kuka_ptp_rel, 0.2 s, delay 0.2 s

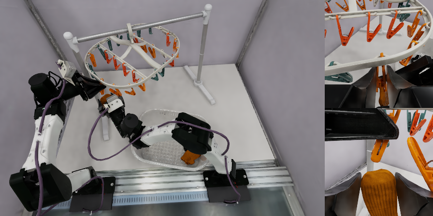R joints 70 125 82 69 35 -18, 307 213 278, 80 50 34, 52 -85 2, 52. L joints 13 66 58 6 72 0, 320 214 355, 52 -85 -1, -85 -52 3, 15. Camera -174 -26 881, 56 -1 -83, -5 -100 -3

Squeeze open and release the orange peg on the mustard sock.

R: PTP_REL {A1 0.02, A2 0.08, A3 -0.01, A4 0.05, A5 0.00, A6 -0.01}
R: GRIP(12.1)
L: PTP_REL {A1 0.04, A2 -0.12, A3 -0.04, A4 -0.07, A5 0.04, A6 0.02}
L: GRIP(0.0)
